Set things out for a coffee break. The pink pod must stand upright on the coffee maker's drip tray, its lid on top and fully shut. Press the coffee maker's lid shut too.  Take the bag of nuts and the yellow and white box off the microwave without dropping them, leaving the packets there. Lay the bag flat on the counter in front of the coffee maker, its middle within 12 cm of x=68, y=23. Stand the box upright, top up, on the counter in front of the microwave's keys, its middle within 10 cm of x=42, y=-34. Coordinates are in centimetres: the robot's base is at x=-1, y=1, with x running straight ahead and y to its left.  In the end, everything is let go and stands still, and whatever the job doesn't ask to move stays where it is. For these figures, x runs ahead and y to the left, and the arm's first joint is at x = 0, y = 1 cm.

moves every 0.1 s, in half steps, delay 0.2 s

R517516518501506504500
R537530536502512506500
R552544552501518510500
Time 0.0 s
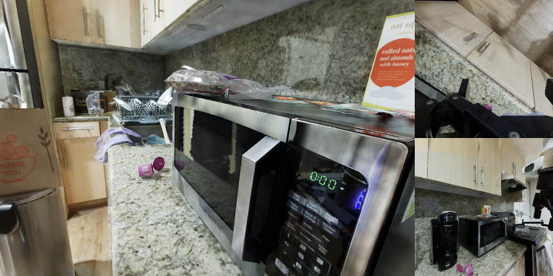C516 R393503346527596495416526548087e332450239

R561552564501522512500
R565556571500524515500
R562550574502524516500
R561546579502524516493
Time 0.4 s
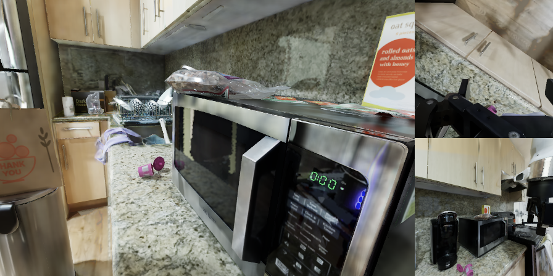C516 R402511352522597493420522556088e336446247

R559542581502524516493
R559540581502524516495
R559542581504524515500
R560542583504524515500
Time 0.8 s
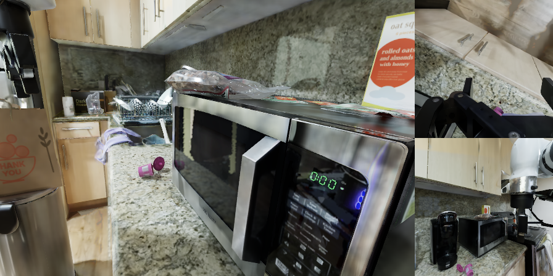C516 R410519360516598492425517564080e344441260

R559542581504524515500
R560544583502524516500
R562544583502524516500
R562544583502524514500
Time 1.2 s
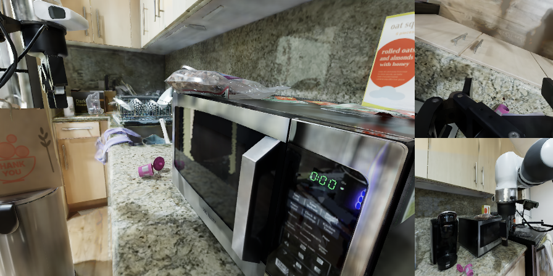C516 R418526369509599491432512572081e355438271

R564544584504524514494
R564546584504524514494
R566544582504524514495
R568546581502524514500
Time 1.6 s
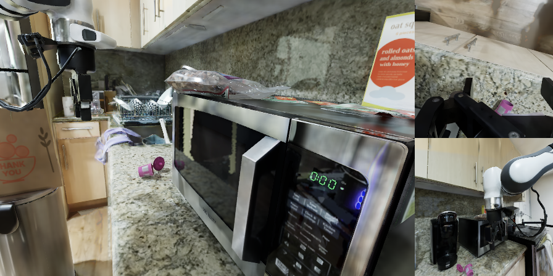C516 R427533378502600492439508579075e367439282

R568546583502524514500
R568546583503524512500
R568548581503524512500
R569552579503526512500
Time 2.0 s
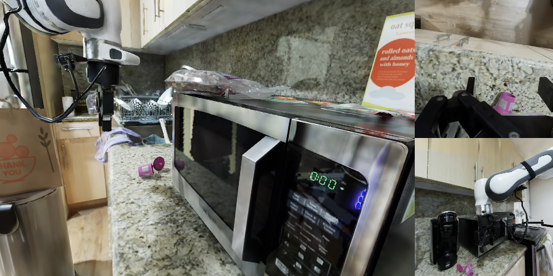C516 R434540386496600493447504584075e377442291

R567552577502524514500
R566558573502526514494
R561562571502526514494
R553562564502526516500
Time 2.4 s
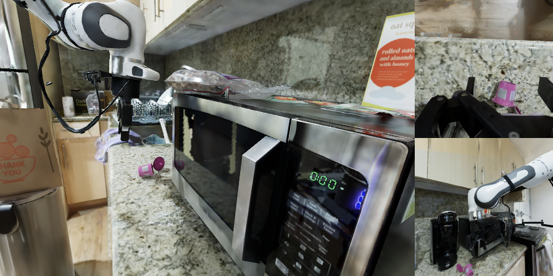C516 R442548394490599494456501590073e388448300

R539544554503520512500
R533538547503518512500
R529530540503516510500
R526526536502516508500
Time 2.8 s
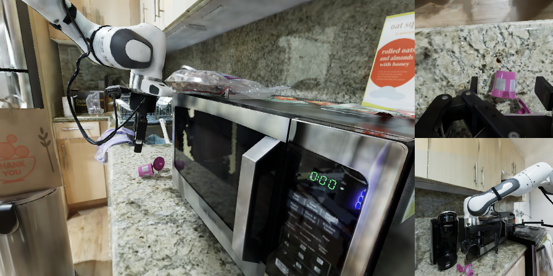C516 R449558401483599496465498594068e397455307

R523522533502514508500
R521520530502512508500
R518516526504510505500
R515512523502510506500
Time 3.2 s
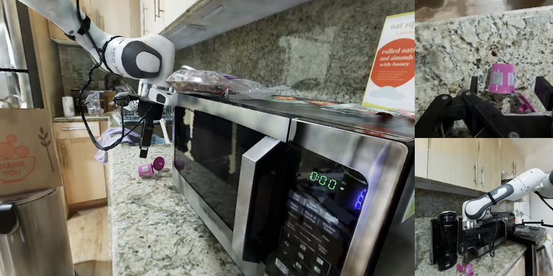C516 R452562403481598497470497595068e401459310

R514510521502510506500
R515510523504510505500
R514510521504510505500
R511506518501508504500
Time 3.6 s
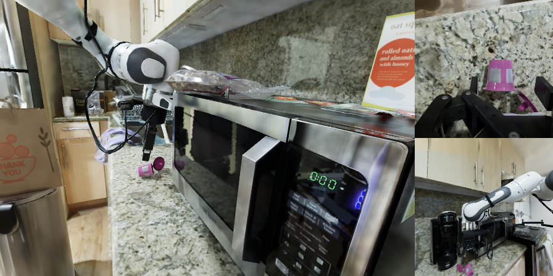C516 R453564405479598498473496596068e403461311

R511502516502506501500
R508498514
R506496513
R506494513
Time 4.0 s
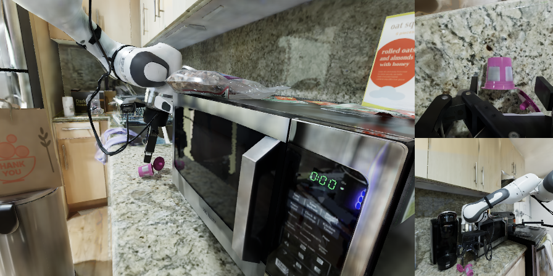C516 R453566405478598498474496596068e404462312

R506494513
R506496513
R505498509
R502502506
hold
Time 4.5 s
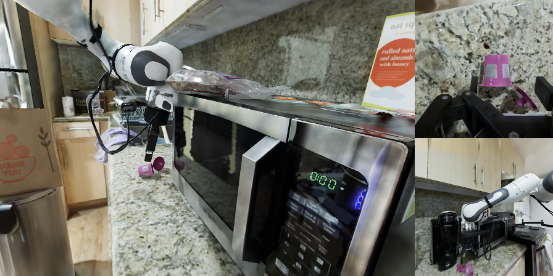C516 R454565407478598500476495597068e404462312

hold
hold
hold
hold
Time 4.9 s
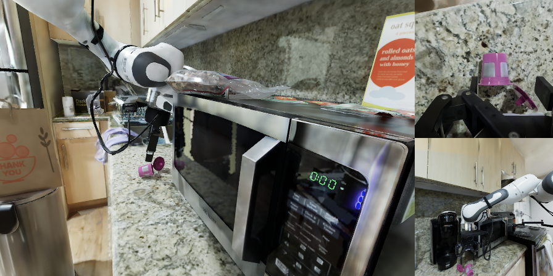C516 R454565407478598500476495597068e404463312

R495518491
R494536485
R490548480
R490546480
R489542482
R490532486
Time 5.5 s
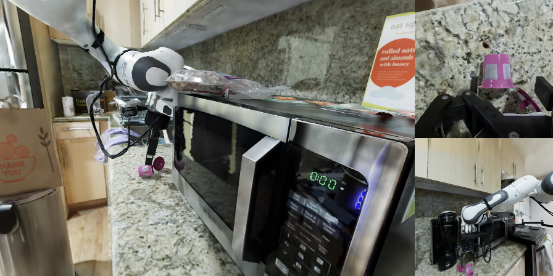C516 R454571406478597499477495597068e405464313

R491528488
R491524488
R491524488
R491524490
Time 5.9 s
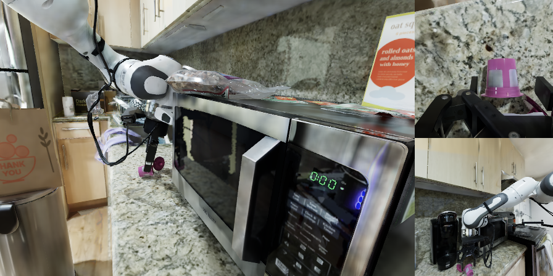C516 R453574405477597500477495597068e405465313

R491524490
R491520490
R493514489
R493510489
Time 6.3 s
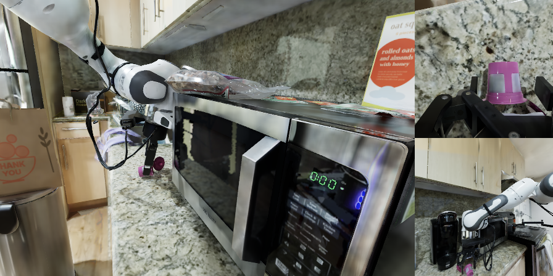C516 R452577405477597500477495597068e406465314

R495506491
R495504491
R495504491
R495504491
R495502489
R497500490
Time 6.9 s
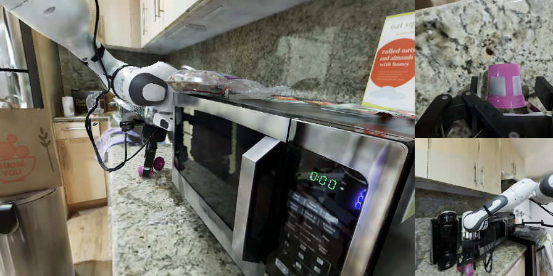C516 R452578405477597500477495597068e406465314

R497496490
R498492492
R498492494
R499492496
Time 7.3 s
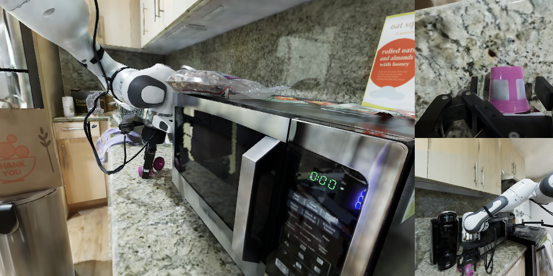C516 R452579405478597500476495597068e406465314

R499496498
hold
hold
hold
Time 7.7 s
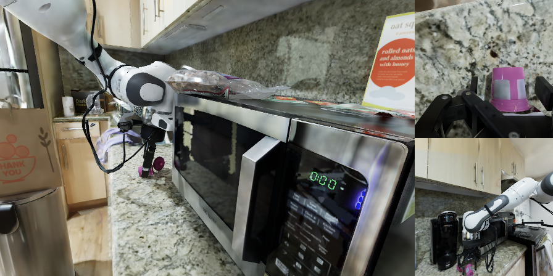C516 R452578404478598500476495597068e405464313

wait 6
R501502502499500502460
R501502502499500502460
R501502502499500502460
R501502502499500502460
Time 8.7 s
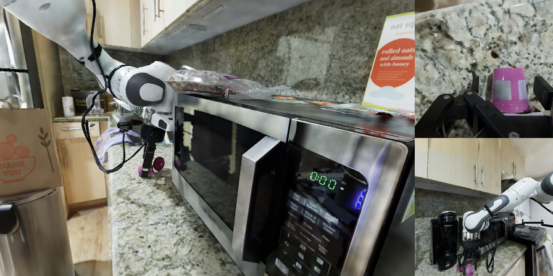C516 R451578404478598499476495597056e405464313

R501502502499500502460
R501502502499500502461
R501502502499500502461
R501502502499500502461
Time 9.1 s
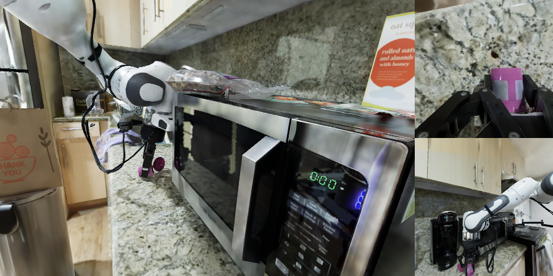C516 R451578404478598499476495597039e405464313

hold
hold
hold
hold
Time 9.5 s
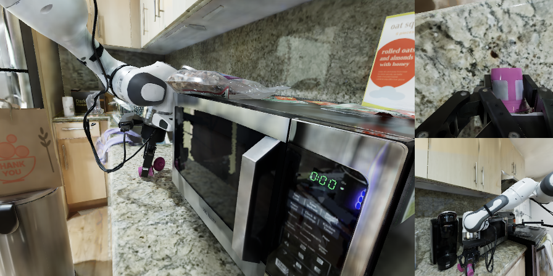C516 R452578404477597499476496597039e405464313

R497470505501500489490
R492438508503502481490
R494408514506504467490
R497384511506506455490
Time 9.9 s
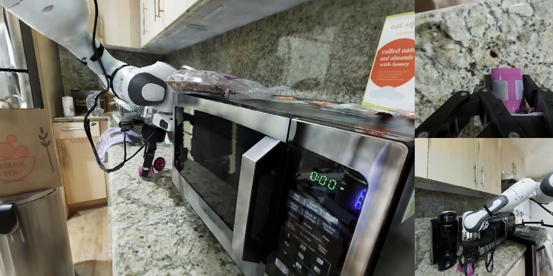C516 R451576406479598500475495597039e403463313

R503392503506508447490
R509412494505508443490
R515436488507510442490
R522454488507510442490
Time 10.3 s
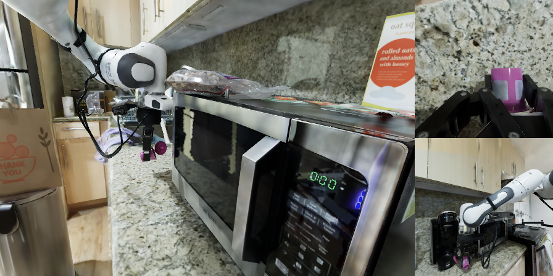C516 R452563411498600502476497597039e397458312

R524462489510508444490
R523462492510508444490
R521458494512508445490
R520456497512506445490
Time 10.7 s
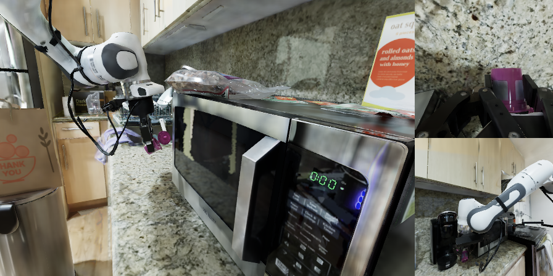C516 R458558412526597504480502598039e390454310

R524456496512506447490
R526458495513506449490
R536464494513504449490
R542468493513504449490
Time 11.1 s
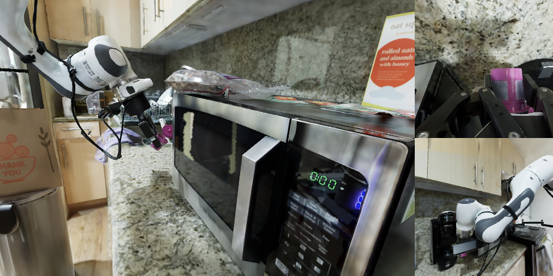C516 R465554413554584505485505599039e386452311

R550474493514502451490
R555482495514502451490
R555490497513502455490
R548496500512502459490
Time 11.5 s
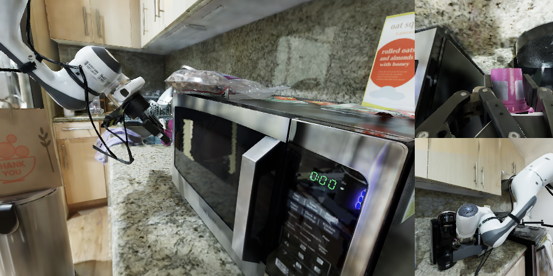C516 R473550413573568506488504599039e385453312

R539496500509500466490
R522492506508500477490
R519490507507498479490
R515488508505498482490
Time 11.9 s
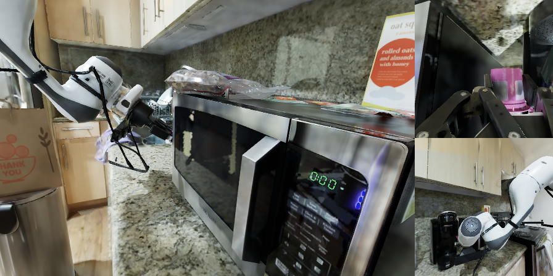C516 R481550411584554506491503600039e385455315

R515490508505498482490
R512494507506498484490
R512496507504498484490
R512496507505498486490
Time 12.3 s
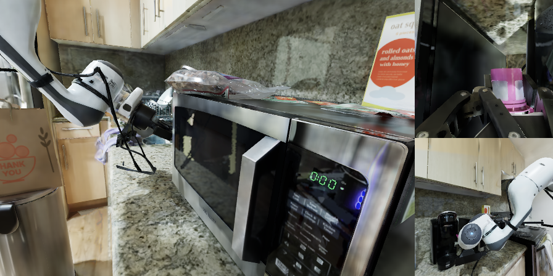C516 R484549411588546506492502600039e385456317

R512496507505498486490
R506496509506498490490
R500498508504496493490
R496498507503496495490
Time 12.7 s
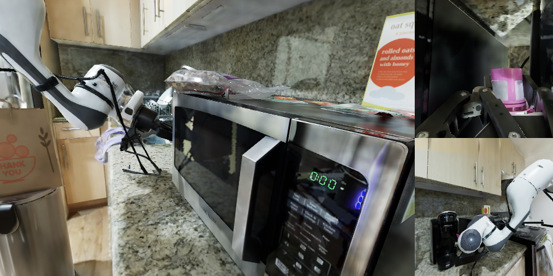C516 R488549411591541506493502600039e385458319

R493498506
R491496506
R491498506
R493498504
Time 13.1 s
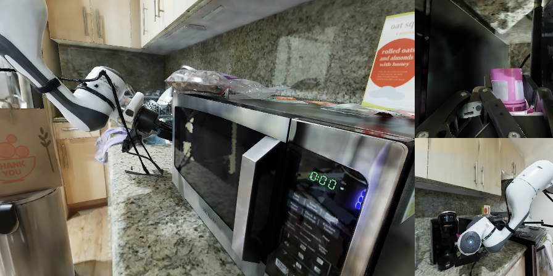C516 R488549412592539506493502600039e385458320

R494500500
R495502497
R496502495
R496504495
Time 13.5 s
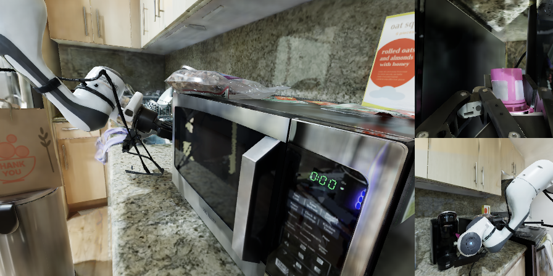C516 R487548413592538507492501600039e385458320

R496504495
R497502497
R497500497
hold
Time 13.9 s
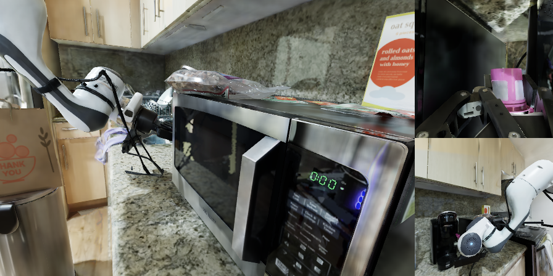C516 R487549412592538507492501600039e385458320

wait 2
R495496528
R492496556
R491496581
R494502599
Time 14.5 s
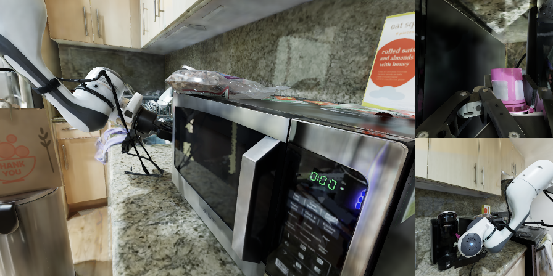C516 R486548414592538508491500600039e385459321

R500508606
R507510608
R512510605496506501490
R513510602496506501490
